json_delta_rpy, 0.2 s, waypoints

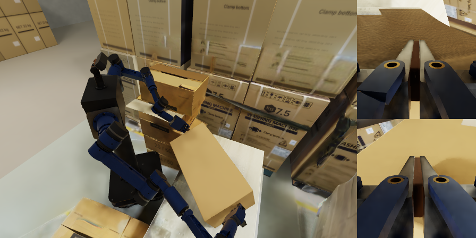R 575 -715 278, 63 46 -63, -67 -9 -74, 0. L 491 -151 275, 73 -12 -67, 68 19 71, 0. Camera 195 -957 1150, 18 73 -66, 97 -24 0

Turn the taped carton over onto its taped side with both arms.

{"right": {"position": {"x": 7.9, "y": 3.7, "z": -2.8}, "rotation": {"roll": 0.0, "pitch": -0.2, "yaw": 0.2}}, "left": {"position": {"x": 6.9, "y": 0.6, "z": -3.3}}}
